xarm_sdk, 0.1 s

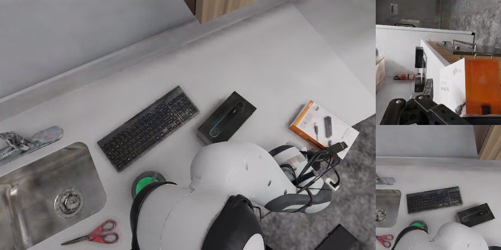R 199 -660 31, -11 -98 -19, -7 20 -98, 82. Camera 302 -132 776, 28 -15 -95, -48 -88 0
arm.set_servo_cartesian([198.7, -659.9, 31.4, -100.9, -5.2, 174.7])
arm.set_gripper_position(845)

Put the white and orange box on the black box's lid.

arm.set_servo_cartesian([199.6, -663.1, 31.3, -101.1, -5.2, 174.7])
arm.set_gripper_position(850)
